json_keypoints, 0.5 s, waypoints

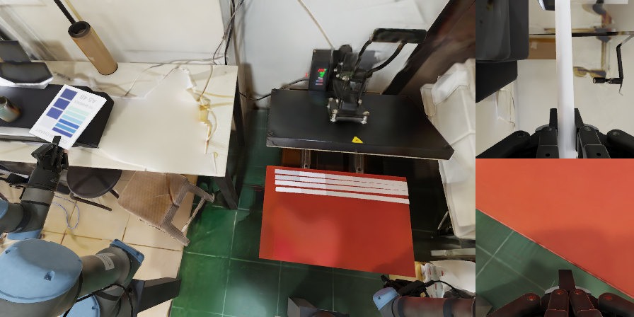R 204 -615 41, 50 31 -81, 53 -85 0, 0. L 484 575 449, 100 8 -1, 1 2 100, 15. Camera 195 -122 1183, 36 12 -92, 14 -99 -7
{"right": {"points": [144.5, -652.7, 137.7, 198.9, -606.6, 40.7, 209.5, -623.6, 40.6]}, "left": {"points": [364.8, 565.7, 450.3, 484.6, 575.2, 466.4, 484.3, 574.4, 431.3]}}

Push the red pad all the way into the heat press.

{"right": {"points": [160.6, -651.6, 137.7, 214.6, -605.0, 40.7, 225.4, -622.1, 40.6]}, "left": {"points": [376.1, 635.3, 410.7, 489.0, 676.0, 420.9, 489.0, 676.1, 400.8]}}
